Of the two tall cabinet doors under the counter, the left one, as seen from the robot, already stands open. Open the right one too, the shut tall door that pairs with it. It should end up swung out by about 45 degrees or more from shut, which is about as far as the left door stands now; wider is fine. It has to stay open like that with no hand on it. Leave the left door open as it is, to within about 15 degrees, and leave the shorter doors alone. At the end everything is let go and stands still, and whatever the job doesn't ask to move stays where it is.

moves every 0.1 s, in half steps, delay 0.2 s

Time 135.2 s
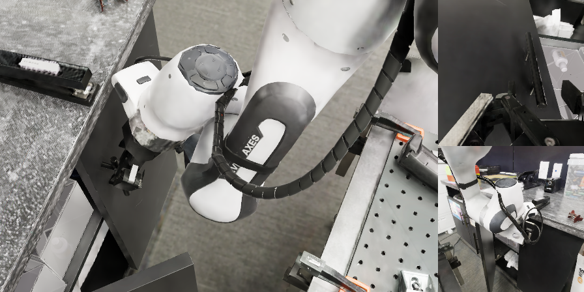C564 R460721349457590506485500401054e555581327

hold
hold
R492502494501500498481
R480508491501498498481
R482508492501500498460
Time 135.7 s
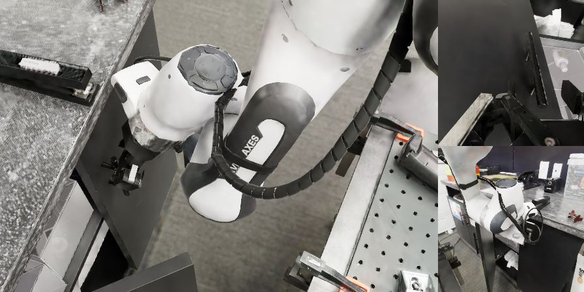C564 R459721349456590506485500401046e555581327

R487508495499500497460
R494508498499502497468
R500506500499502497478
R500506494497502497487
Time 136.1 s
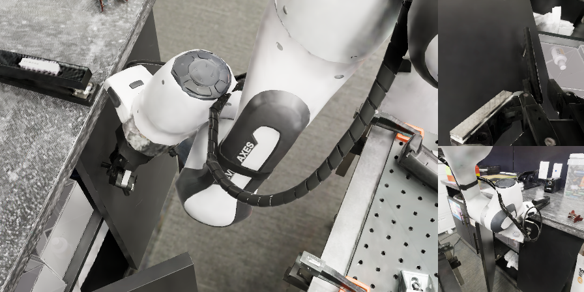C564 R457721348456589507486501401013e554582326

R500506496497502497487
R500506496497502497487
R500506496
R500506496
R500506496
R500506496
R514506493
R526506489498500495490
R554506486497498492490
R582506485496496490490
R611506484497494488490
R637506484495492485490
R634506487494494484490
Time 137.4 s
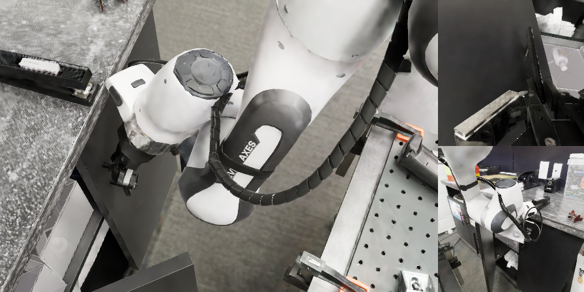C564 R459721348456590507488502401013e555581327

R641506495494496484490
R643506500494496484490
R625504503495498487490
R625504512495498485490
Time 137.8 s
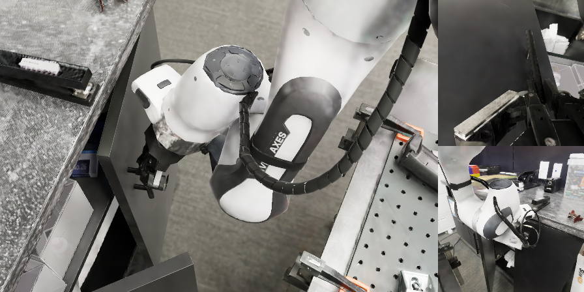C564 R472721347460591504493502400013e559576329

R627504519495498485490
R610504518497498488490
R614504524497498488490
R619504533497498488490
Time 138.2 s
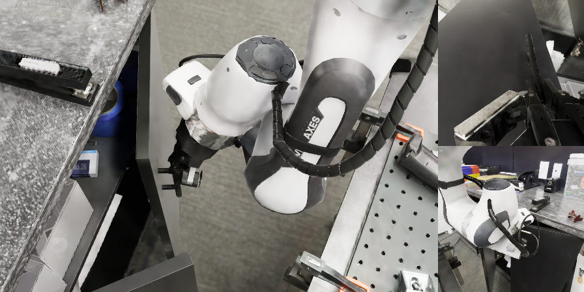C564 R485721348464593503497501400013e563571333

R606504532496498490490
R611504540496498490490
R613504546497498488490
R599502544498500488490
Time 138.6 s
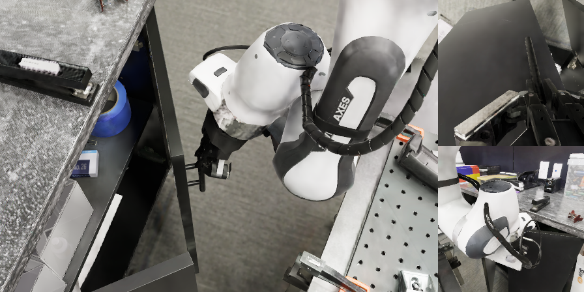C564 R496721351467594501500501400013e568568337

R600502551498500488490
R600502557499498487490
R596502560497498486490
R592502560497500486490
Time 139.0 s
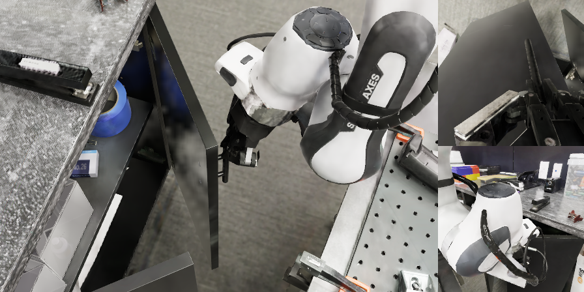C564 R507721356470595500504501400013e574566342

R575502553498500488490
R559502545498502490490
R540502530499502493517
R525500519498504495517
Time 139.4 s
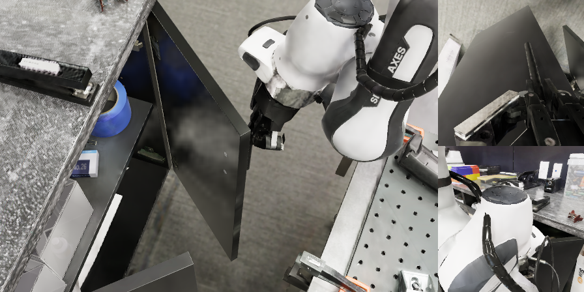C564 R517721363474597499506501400013e580564346

R517500511497504497517
R511500505497502497509
R510500498
R507500494
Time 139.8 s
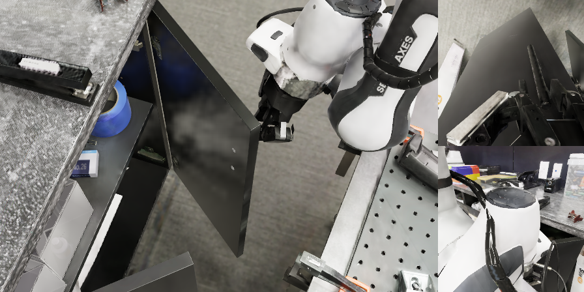C564 R519722366475597500505501400030e582564347

R504498495
R502498496
hold
hold
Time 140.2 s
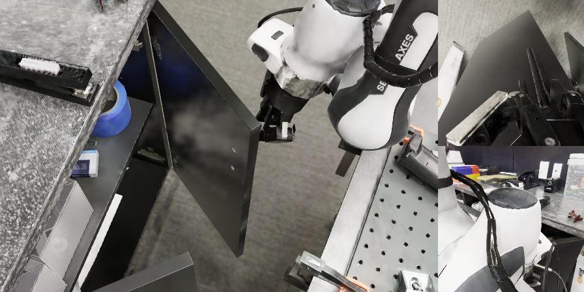C564 R520722365476597499505500400030e582564348

hold
R513474499
R529450499
R544412488501508498506
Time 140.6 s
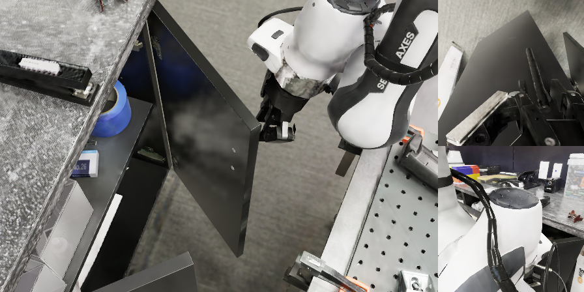C564 R520722365476597498505500400030e584563348

R560380476500516494506
R554364440502524490526
R541356409501532487522
R529390417500528489537
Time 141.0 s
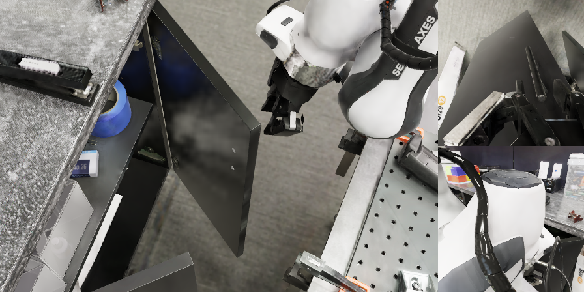C564 R524711365476597499501499400039e588554343

R512396401500528489527
R502400397500530489518
R496390401500528494516
R492376405502526496507
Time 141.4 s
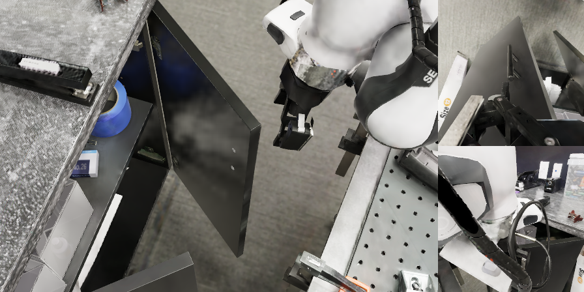C564 R524696352481598501489499401076e593540328

R502402438503518497507
R516436472505514498500
R524468495504512500500
R523490503502510501500
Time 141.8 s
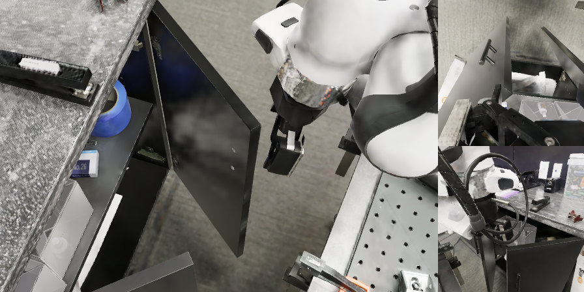C564 R520682340483599502483499401083e598532315

R517498501500510500500
R509498499500508500500
R505496498499506502500
R501494498
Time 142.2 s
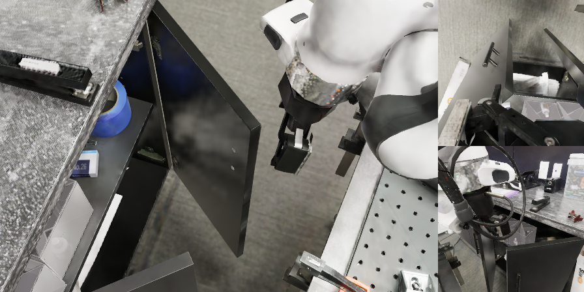C564 R523682340484599503481500402083e600530312

R500494500
R499496502
hold
hold
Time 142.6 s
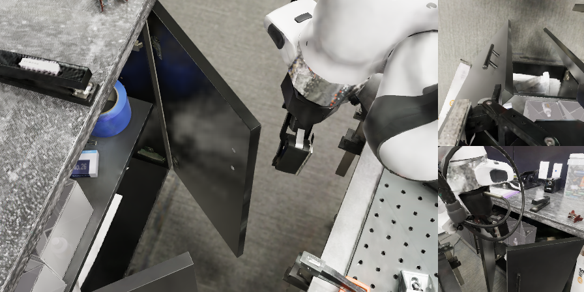C564 R523681340484599503478500402083e601530311

hold
hold
hold
hold
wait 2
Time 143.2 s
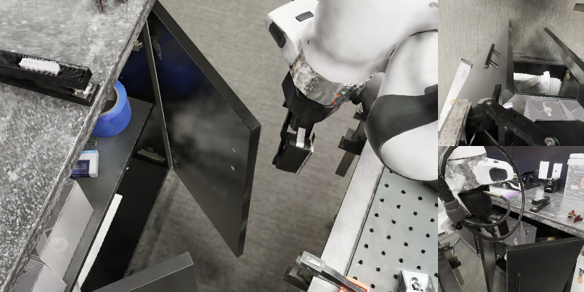C564 R523681340483599504478500402083e601530311

hold
hold
hold
hold
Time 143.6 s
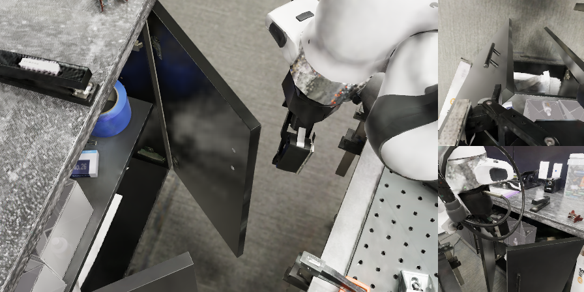C564 R523681340483598504479500402083e601530311

hold
hold
hold
hold
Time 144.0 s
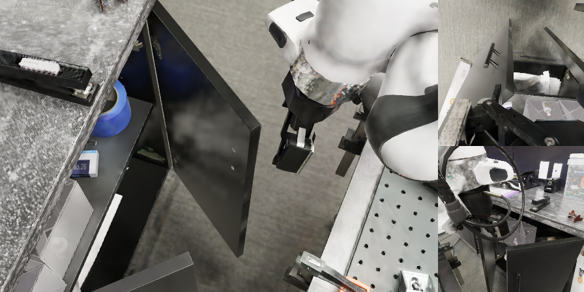C564 R523681340483598504479500402083e601530311

done
